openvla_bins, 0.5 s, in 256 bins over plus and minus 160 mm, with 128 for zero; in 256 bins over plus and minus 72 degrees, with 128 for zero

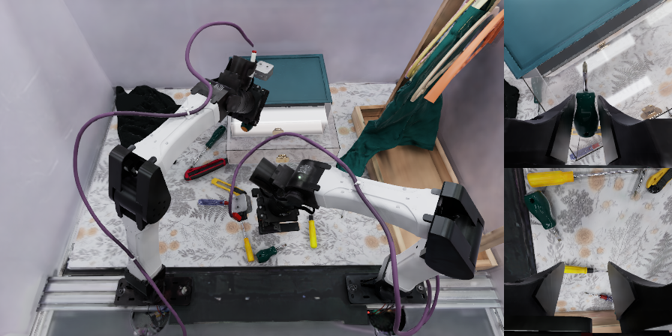R 74 129 785, -27 45 85, -16 -89 42, 63. L 2 -150 856, 37 -13 92, 86 42 -28, 29. Camera 853, -3 -52 -85

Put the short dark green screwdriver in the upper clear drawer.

131 144 125 119 107 107 190 128 128 128 128 128 128 0
